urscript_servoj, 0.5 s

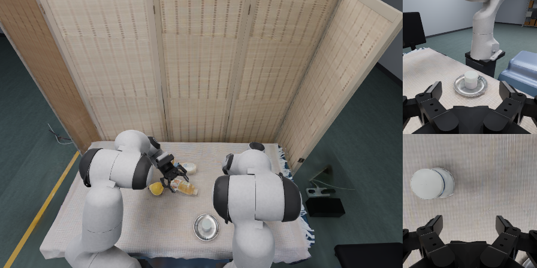R joints -112 -10 104 -147 14 147 28, 437 -331 119, -3 -3 -100, -100 5 3, 78. L joints -24 28 20 -118 -52 78 113, 374 27 179, -67 -67 -30, -71 71 0, 85. Camera -125 -69 1141, 67 0 -74, 3 -100 3
servoj([-1.9521, -0.1783, 1.8201, -2.5578, 0.2484, 2.5612, 0.4955]) # right
rq_move(21) # right
servoj([-0.4129, 0.4877, 0.3523, -2.0589, -0.9138, 1.3661, 1.9686]) # left
rq_move(0) # left

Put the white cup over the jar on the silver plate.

servoj([-2.2940, -0.3094, 2.0784, -2.3821, 0.4545, 2.4865, 0.2627]) # right
